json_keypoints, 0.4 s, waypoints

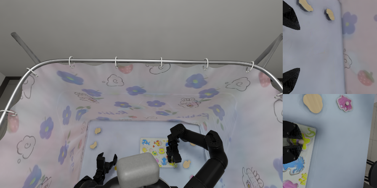R 200 -260 27, -46 -9 -88, -18 98 0, 12. L 251 230 88, 76 -8 -64, -10 -99 0, 88. Camera 77 -24 1343, 49 1 -87, 1 -100 0
{"right": {"points": [256.0, -249.1, 133.1, 203.2, -275.2, 27.3, 197.6, -244.0, 27.2]}, "left": {"points": [159.2, 239.9, 164.3, 245.3, 176.4, 87.8, 256.6, 283.6, 87.4]}}

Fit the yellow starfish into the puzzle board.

{"right": {"points": [262.9, -248.2, 132.4, 209.2, -268.5, 26.5, 205.6, -248.8, 26.4]}, "left": {"points": [159.5, 239.9, 164.4, 245.6, 176.4, 87.9, 256.8, 283.7, 87.5]}}
